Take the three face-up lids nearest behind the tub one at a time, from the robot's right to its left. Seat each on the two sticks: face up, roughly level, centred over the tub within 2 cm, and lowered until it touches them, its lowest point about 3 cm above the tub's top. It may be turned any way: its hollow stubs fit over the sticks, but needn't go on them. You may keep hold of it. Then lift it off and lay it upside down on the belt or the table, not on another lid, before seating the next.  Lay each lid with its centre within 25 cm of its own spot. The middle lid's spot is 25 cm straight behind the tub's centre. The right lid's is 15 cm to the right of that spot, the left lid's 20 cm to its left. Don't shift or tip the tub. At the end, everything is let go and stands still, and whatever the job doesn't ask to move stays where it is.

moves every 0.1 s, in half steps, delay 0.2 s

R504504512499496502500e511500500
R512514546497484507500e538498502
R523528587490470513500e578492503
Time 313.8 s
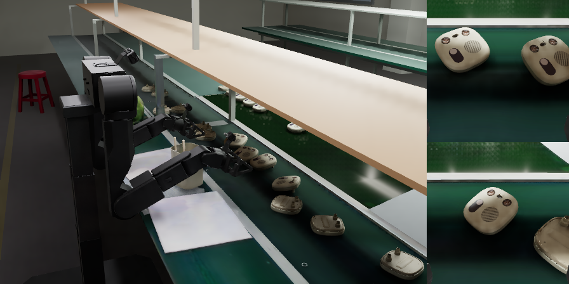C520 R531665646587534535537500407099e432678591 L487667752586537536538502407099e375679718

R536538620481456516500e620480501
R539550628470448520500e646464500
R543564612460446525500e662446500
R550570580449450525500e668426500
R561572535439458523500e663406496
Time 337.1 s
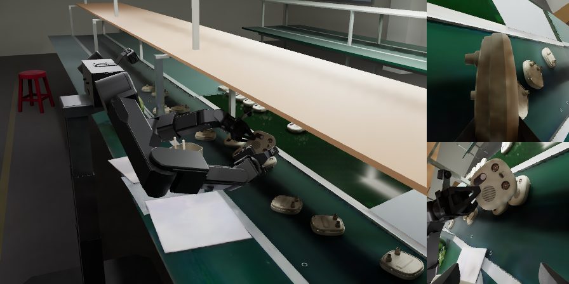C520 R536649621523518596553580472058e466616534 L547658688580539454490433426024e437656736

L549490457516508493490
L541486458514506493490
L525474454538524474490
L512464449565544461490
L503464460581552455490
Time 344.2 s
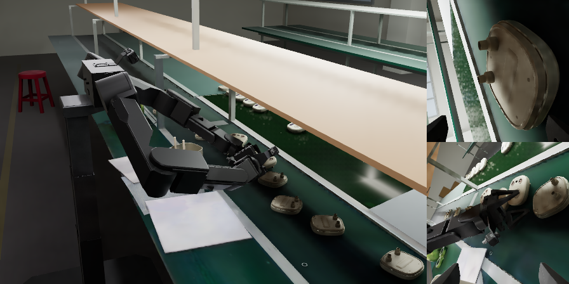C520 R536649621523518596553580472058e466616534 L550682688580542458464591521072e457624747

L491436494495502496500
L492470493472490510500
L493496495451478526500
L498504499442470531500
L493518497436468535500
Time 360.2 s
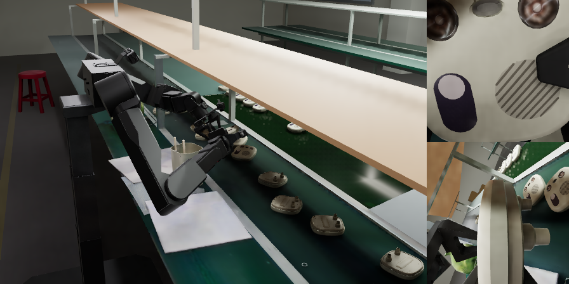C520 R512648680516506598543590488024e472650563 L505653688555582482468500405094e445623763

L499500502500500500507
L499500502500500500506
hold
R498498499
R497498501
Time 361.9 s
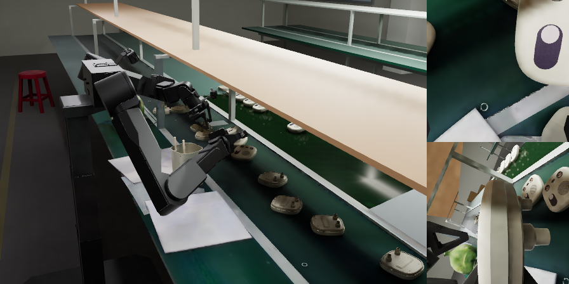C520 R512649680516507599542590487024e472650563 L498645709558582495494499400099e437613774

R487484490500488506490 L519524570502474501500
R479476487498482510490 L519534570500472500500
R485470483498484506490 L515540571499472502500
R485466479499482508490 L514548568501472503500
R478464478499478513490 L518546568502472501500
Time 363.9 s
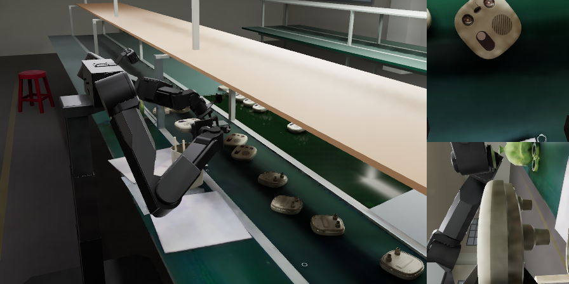C520 R479635665449503586502600498024e464652558 L503658735555582516528500404099e428618778

R488506493501498503490
R493506491e474526516
R497510492e469534524
R500504500
R499506497
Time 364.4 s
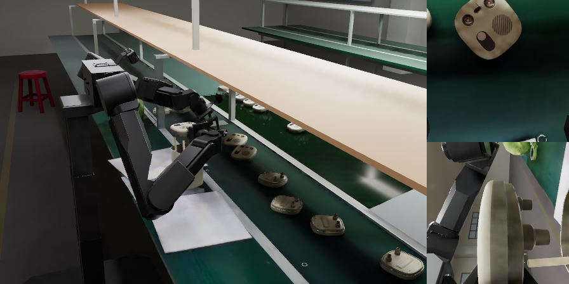C520 R477637664448501585500600499024e459657561 L503658735555582516528500404099e428618778

R504504495
R504504495e493508508
R504504495e493508508
hold
hold
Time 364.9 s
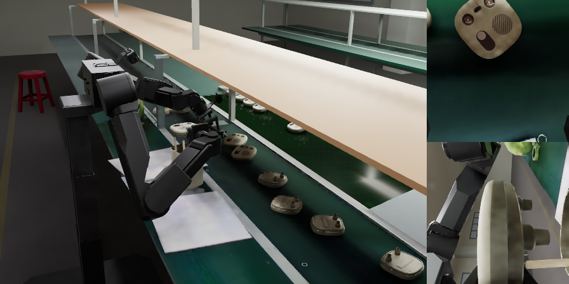C520 R477638664448501585500600499024e457660563 L503658735555582516528500404099e428618778

R503502497
R503502497
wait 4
R502506501
R501508503
R502518505
R501524507
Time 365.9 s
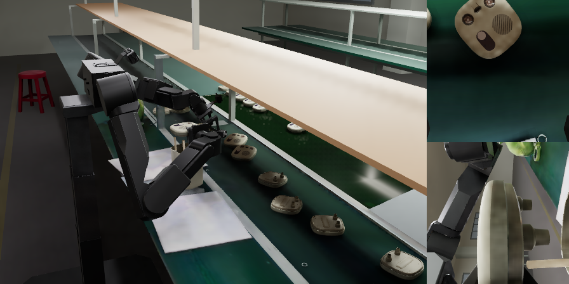C520 R477638664448501585501600500024e455661564 L503658735555582516528500404099e428618778

R500522506e489516517
R497520507e489516517
R499514508
R503518503
R501516503
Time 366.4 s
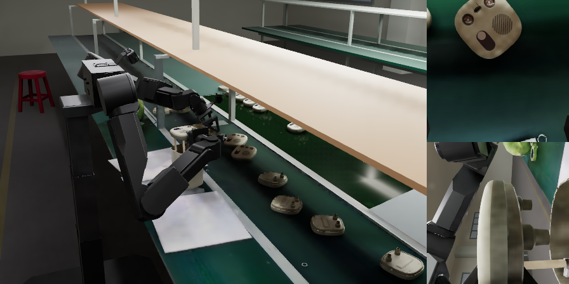C520 R477642664448501585501600499024e453663565 L503658735555582516528500404099e428618778

R500518504
R500518504
R503516503
R503516503
R503514503
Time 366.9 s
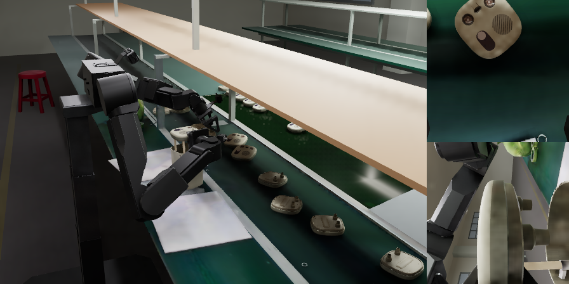C520 R477642664448500585502600501024e453663565 L503658735555582516528500404099e428618778

R503514503
R503514503
R501512503
R501508503
R501506503
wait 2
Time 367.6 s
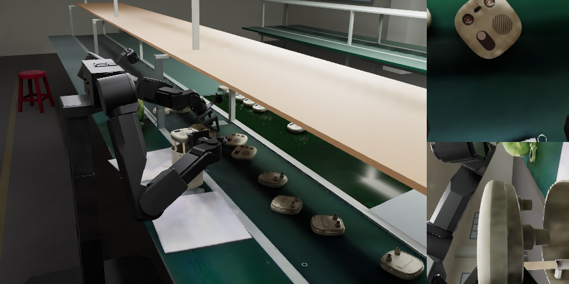C520 R477644664448501585501600500024e452663565 L503658735555582516528500404099e428618778

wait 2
R500490500
R500482500
R500454500
R496428499
R504416495505500487490
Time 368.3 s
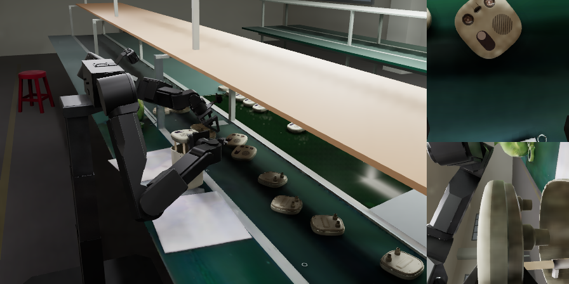C520 R477645665449501586496600496024e454663566 L503658735555582516528500404099e428618778

R512418492506504481490
R532444485501512475490e520492504
R543464483499518470490e511496500
R553476485500524468490
R555480486500526468490
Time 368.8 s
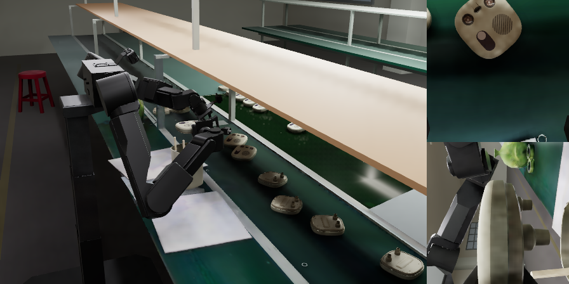C520 R486635664460509591508599493024e458661566 L503658735555582516528500404099e428618778

R559486483497526469490
R564496480496526468490
R561512481491522473490
R559528481489520478490
R545524484491514484490
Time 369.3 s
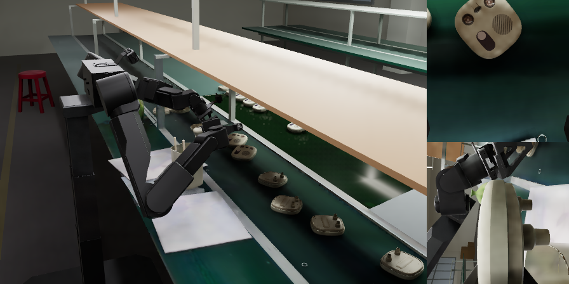C520 R499638662483520596527595485024e458660565 L503658735555582516528500404099e428618778

R541530484491514484490
R542540487490516483490
R540544486488514487490
R542542487489514485490
R546540486488516482490
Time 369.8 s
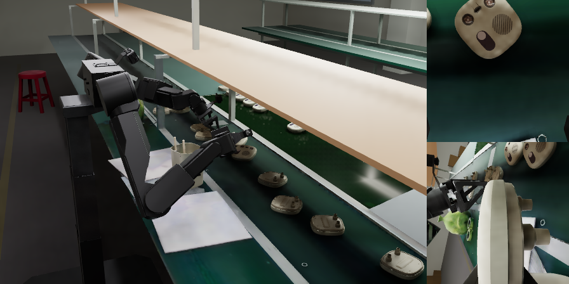C520 R512649660502530595537589471024e457660563 L503658735555582516528500404099e428618778

R543540485488516487490
R542540487490514487490
R546540488490516483490
R538534491490514487490
R526522493495508491490
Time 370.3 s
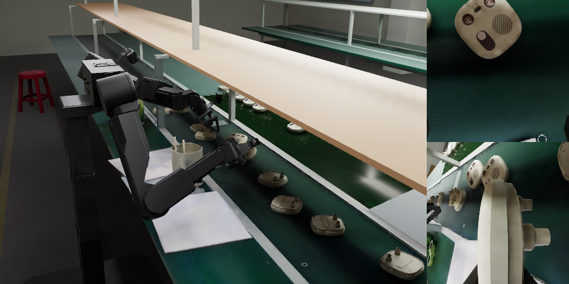C520 R525661656522539589543578455024e457660563 L503658735555582516528500404099e428618778

R522510500497506490490
R513500501489488459490
R500488506479466429490
R498490499471456415490
R512488486468458408490
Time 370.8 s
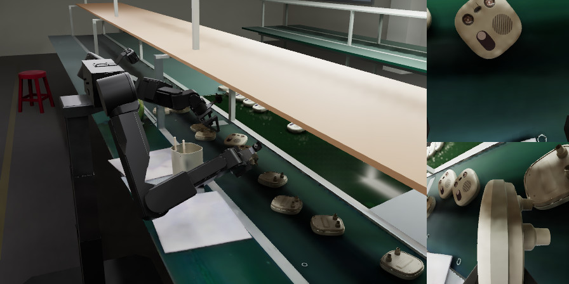C520 R527668657529541587566557451024e458658562 L503658735555582516528500404099e428618778

R514480491471456406490
R508476497471454406490
R508476497471456406490
R508470497473456407490
R503468499471454405490
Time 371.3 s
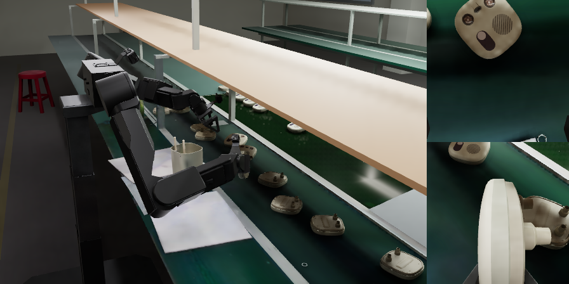C520 R529671655530543585592463486024e466647555 L503658735555582516528500404099e428618778

R494458509472450403490
R488458513476452410490
R488462513477454418490
R488482508487470447490
R491498507495486474490
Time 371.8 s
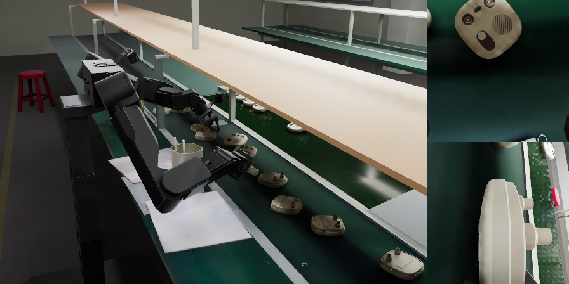C520 R530670655530542586540413529024e471640552 L503658735555582516528500404099e428618778

R493528506496488477490
R496544505494486476490
R499548497493492486490
R497536501499496493490
R499520508502498494490
